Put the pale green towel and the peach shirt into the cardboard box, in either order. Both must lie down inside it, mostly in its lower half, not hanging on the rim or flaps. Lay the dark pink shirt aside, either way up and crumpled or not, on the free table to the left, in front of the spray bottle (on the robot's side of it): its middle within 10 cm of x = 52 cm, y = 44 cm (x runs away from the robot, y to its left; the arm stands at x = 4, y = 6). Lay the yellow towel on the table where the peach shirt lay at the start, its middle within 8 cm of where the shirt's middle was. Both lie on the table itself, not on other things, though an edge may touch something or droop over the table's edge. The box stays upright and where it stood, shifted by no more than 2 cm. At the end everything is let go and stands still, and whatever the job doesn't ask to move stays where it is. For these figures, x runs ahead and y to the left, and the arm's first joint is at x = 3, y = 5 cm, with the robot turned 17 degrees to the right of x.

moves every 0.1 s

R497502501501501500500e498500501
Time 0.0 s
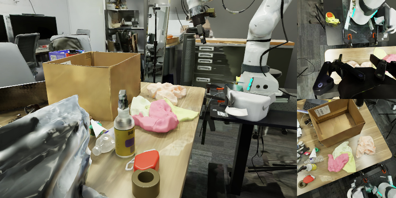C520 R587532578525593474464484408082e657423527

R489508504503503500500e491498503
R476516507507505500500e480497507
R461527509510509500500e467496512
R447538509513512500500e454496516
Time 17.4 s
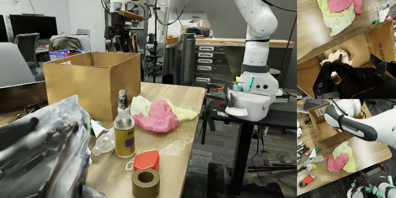C520 R461534526494599486440485422082e584447537

R538494486505483500500
R540494484505481500500
R535494489505484501500
R537495487505482501500
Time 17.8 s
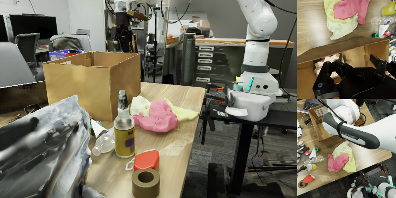C520 R469534517497599486455486412082e588442536

R539497486506480501500
R533497492505484501500
R535501490506482501500
R536504489506480501500
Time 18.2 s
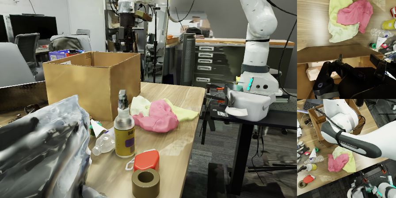C520 R476535510499599486473486405082e592438534

R530503495505484502500
R531506493506483502500
R533509492506480502500
R528507498506485502500
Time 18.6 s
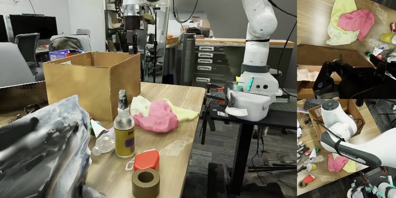C520 R484539502502599487492487401082e595436532

R529511496506483502500
R530515496507480503500
R525511501506484503500
R526516500507482503500
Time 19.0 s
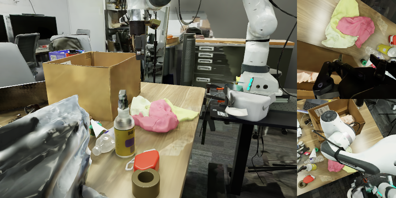C520 R490544496503599487510487401082e597435531

R527520499507480503500
R522516503507483503500
R523520501507482503500
R524523500507480504500
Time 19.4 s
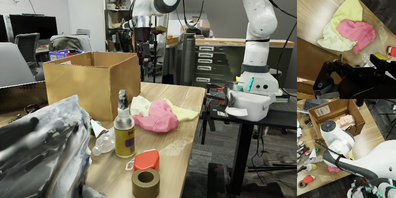C520 R496551492504599489528489405082e597435530

R520520502506483504500
R522524499506482503500
R522527497506480503500
R517522499506483503500
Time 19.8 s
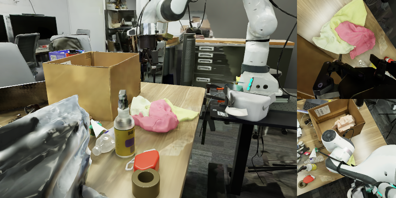C520 R502559488505600492545490411082e597435530

R518526496506481504500
R519529494505479504500
R516525497505482504500
R517526496505482503500
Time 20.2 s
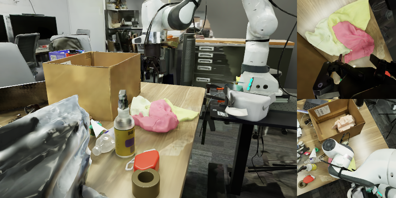C520 R508567483504600494561493421082e595436529

R515524497505483503500
R514522497504483503500
R511517500504487503500
R509514501504489503500
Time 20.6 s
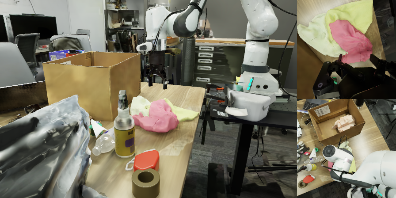C520 R512573479504600495572493430082e593438529

R507512503504490504500
R506510504504491504500
R506509504504492503500
R505508505504493503500
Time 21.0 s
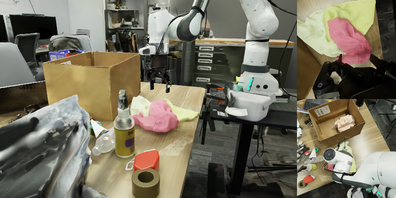C520 R514577477504600496577495436082e591439528

R504507506503493503500
R504507506503493503500
R504507506503494503500
R502505507504495503500
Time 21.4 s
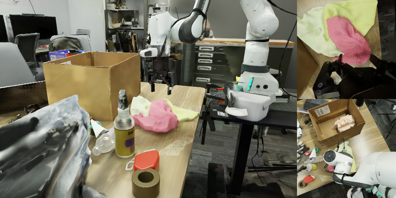C520 R516579476503600496580495440082e591439528

R501503508504497503500
R500501509504498503500
R499500510503498503500
R499500510503498503500
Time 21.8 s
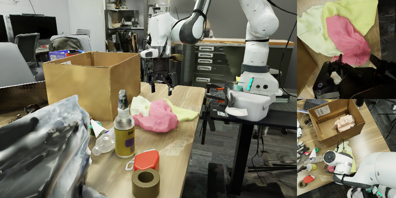C520 R516579476503600496581495441082e590439528

R499500511504499502500
R500500510503499502500
R500499508503500502500
R500498505
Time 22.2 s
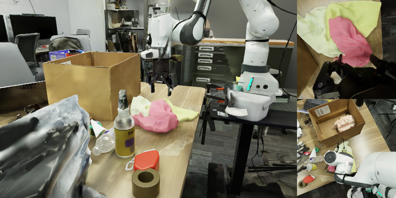C520 R515580478502600498582497443082e590439528

R501497503
R501496501
R501497500
hold
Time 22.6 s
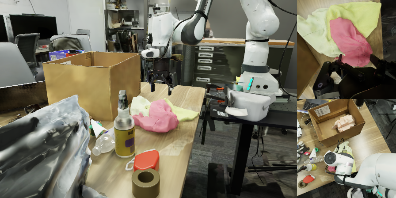C520 R516579478500600499582499442082e591439527

hold
hold
hold
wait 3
R499512499499500499479
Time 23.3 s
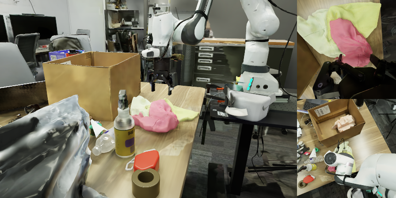C520 R516579478500600499581499442082e592438527

R499524499500500499479
R499535498500500499481
R498543496499500499491
R497535494
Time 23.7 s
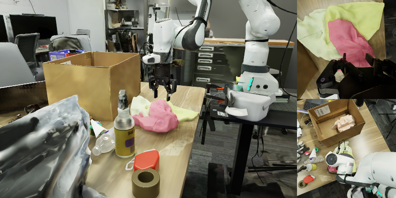C520 R517587479501600501582500442061e588442527

R494532494
R491528494
R491526494
R492521494
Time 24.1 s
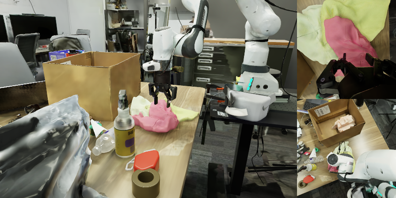C520 R517594479502600500582499442061e583446526

R492520494
R492517494
R492516495
R493516495
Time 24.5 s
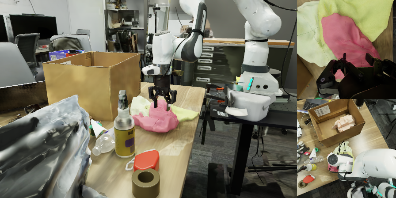C520 R517598479502600500582499442061e581448526

R493515495
R493515495
R493515495
R493512496499500500460
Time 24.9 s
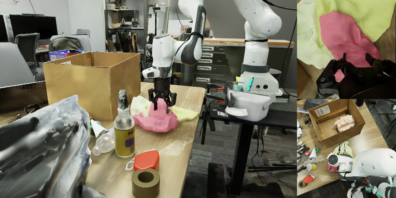C520 R517601479502600500582499442060e579450525

R493509496499500500460
R493506496499500501460
R493505496499500501460
R494505496499500500460
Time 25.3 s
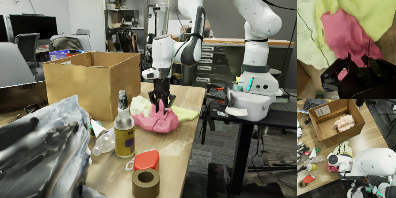C520 R516602478501600500582499442035e578451525

R495505497500500500465
R496504497500500500465
R498503499500500500465
hold
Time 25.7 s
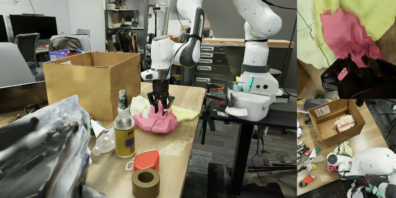C520 R515603478501600499582499442034e577452525

hold
R501500501500500500468
R501500501500500500469
R501499501500500500469
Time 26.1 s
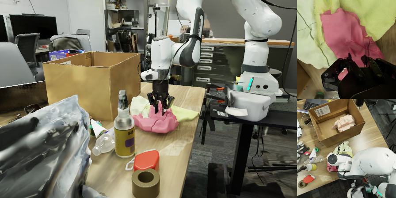C520 R515603478501600499582499442032e577453525

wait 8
R501487501
R501474500
R502454498
R504436497
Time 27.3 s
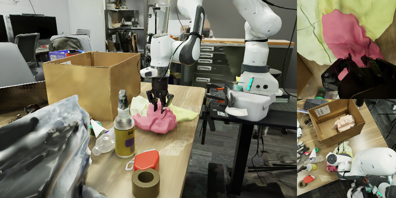C520 R513598477500600499582499442032e580450525

R509428486500505499490
R514426477501508498490
R519434464501511498490
R522442454501514498490
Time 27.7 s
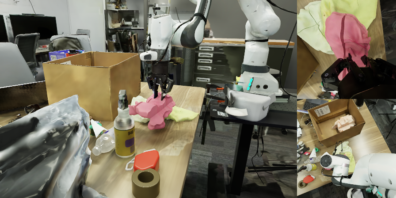C520 R514579469499600499577500436032e588441524

R521454455501514498490
R519462459501513498490
R514474474501509498490
R508483486500506498490
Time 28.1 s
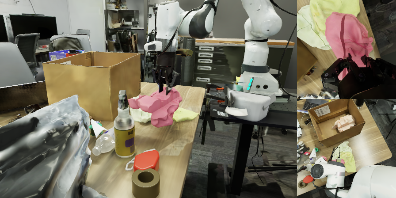C520 R518570458498600500569501428032e594437520

R505490495500504497490
R504493499500502497490
R504494499500501497490
R503494498
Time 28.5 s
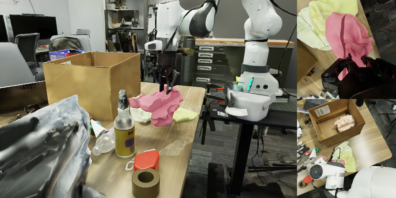C520 R518569458499600500567501426032e594437520

R503494498
R502494497
R502496498
R502498499
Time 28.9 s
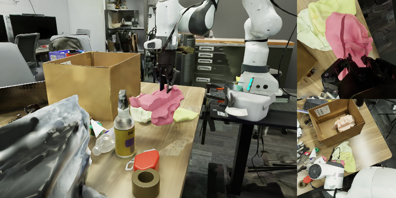C520 R519568457501600500567500426032e595436519

hold
hold
hold
hold
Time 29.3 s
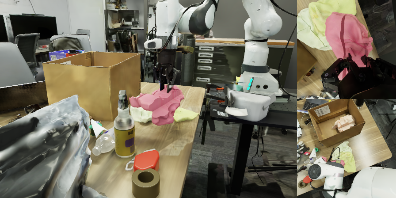C520 R519568457501600500568499426032e595436519

hold
R501502499499502500490e500500500
R501504496499504500490e497502499
R501507490500508500490e494505497
R501512483500513501490e489508494
R501518475500518501490e484513490
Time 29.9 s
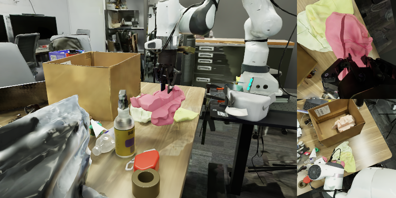C520 R520568455502600500562499422032e594437519

R500523468500521501490e480517487
R497527464500523502490e476522484
R495531462500524502490e473525482
R494533462500525502490e473527481
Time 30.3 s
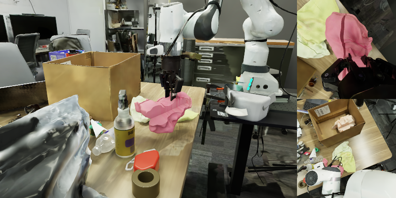C520 R523573448503600500546499411032e591439516

R494535463500526502490e473528480
R495535465500525503490e475528479
R495533468500523503490e478527480
R496530471500520503490e481524481
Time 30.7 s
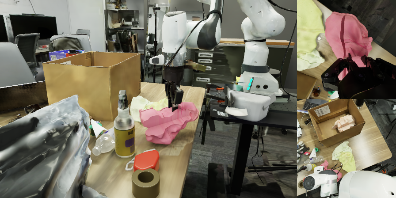C520 R525581437503600499522499402032e586445511

R495525476500516503490e485521483
R493520483500512503490e488517487
R491515489500507503490e491513491
R490511493500504503490
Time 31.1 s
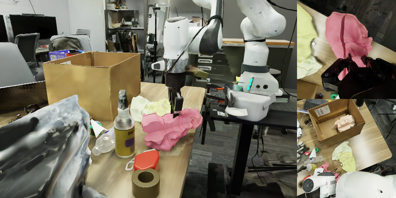C520 R526585433503600499511499401032e583449508

R490509495500503503490
R491508496501502503490
R492508496501502503490
R493508496501501503490
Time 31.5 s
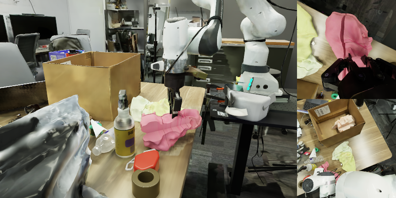C520 R525585433502600500510499401032e583449507

R494508495
R496506496
R497503498
R498501499
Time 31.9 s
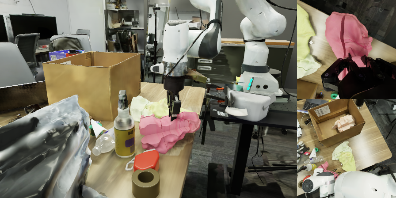C520 R524587432501600500510500400032e582451506

hold
R500498501
R501498501
R501498501
R501498501
R501498501
R501498501
R501499501
R501498501
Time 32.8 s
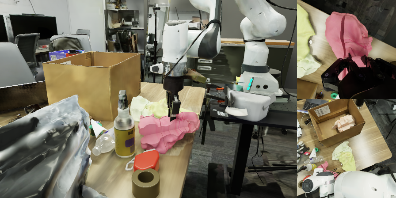C520 R523587432500600500510500400032e582451506

R501498501500500500540
R501498501500500500540
R501496501500500500540
R502495501500500500540
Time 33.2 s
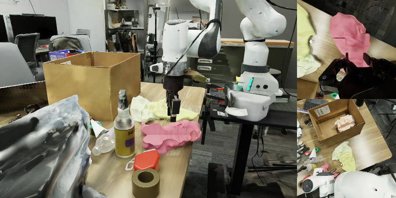C520 R523587432500600500510500400048e582451506

R503481503500500500534
R504468505500500500526
R508466519500503499518
R513469535500506498509
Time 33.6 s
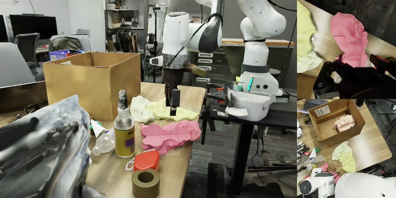C520 R522580432497600499508499400082e585447508

R516477548500508497500
R518489555500509497500
R519498555500509497500
R519504553499508497500
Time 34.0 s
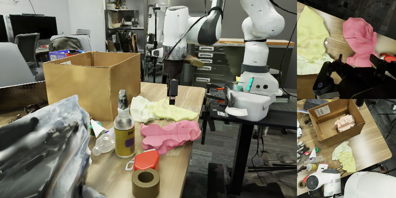C520 R524576447498600501499501400082e591440514

R517505539498507497500
R516505539498507498500
R515505540498507498500
R515506545498508499500
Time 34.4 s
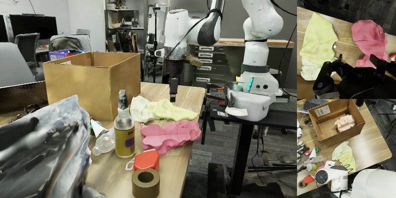C520 R526578459499600500492500400082e594437518

R513504539499507499500
R513505541499507499500
R513505542499507499500
R513506546498508499500
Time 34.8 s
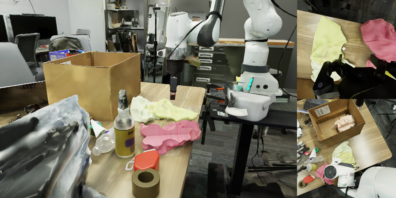C520 R528579469499600501486501401082e597435521

R511504538498507499500
R511505540498507499500
R512505541499507499500
R513506546499508499500
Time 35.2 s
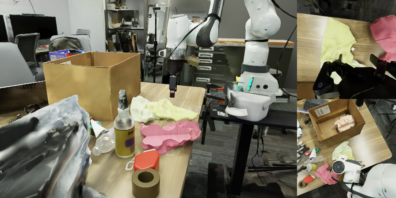C520 R530582483499600501477500403082e599433524

R511505538499506499500
R511505539498507499500
R511505538498507499500
R511505538498507500500
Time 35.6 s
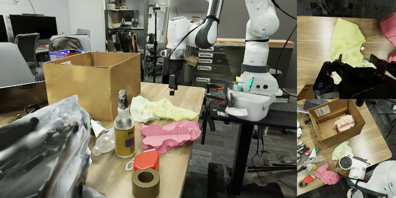C520 R532583494499600500470500405082e601432527

R510505536499506500500
R509503526499504500500
R508503521499503499500
R507502517499502499500
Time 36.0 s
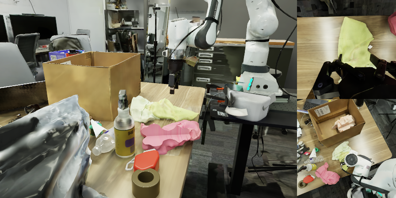C520 R534585502499600501465500406082e603431529

R506502516499502499500
R506502515498502500500
R506502514498502500500
R506502513
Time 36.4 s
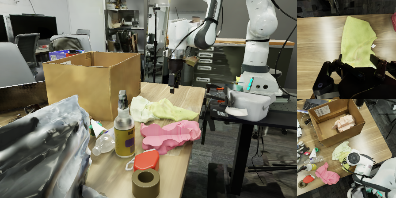C520 R535585506499600500463500407082e603431530

R506502513499502499500
R505502513
R505502510
R504501507
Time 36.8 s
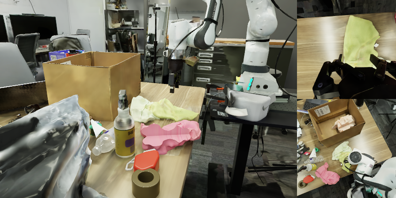C520 R535586509500600501461500408082e603431531

R504501504
R504500503
R504500503
R504500503
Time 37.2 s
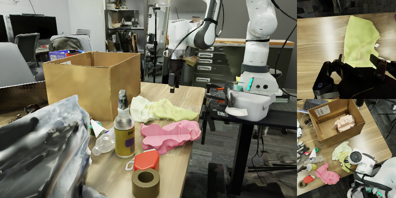C520 R535586509500600500461500408082e603431531

R503500502
R502500501
hold
hold
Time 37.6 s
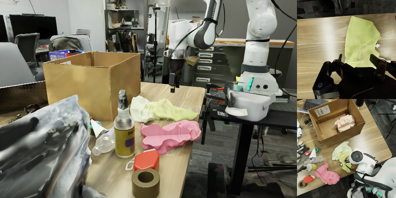C520 R536586510500600500461500408082e604431531

hold
hold
hold
hold
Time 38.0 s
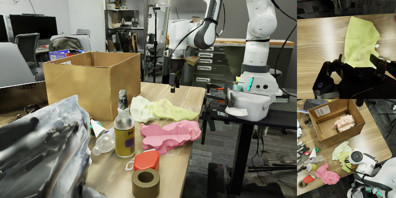C520 R536586509500600499462499408082e604431531

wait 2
R499512499
R497524498
R497536497
R496545496
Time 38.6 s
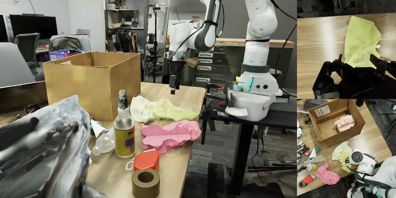C520 R536589510499600499462499408082e601433532

R495539495
R493537496
R492533497
R492531499
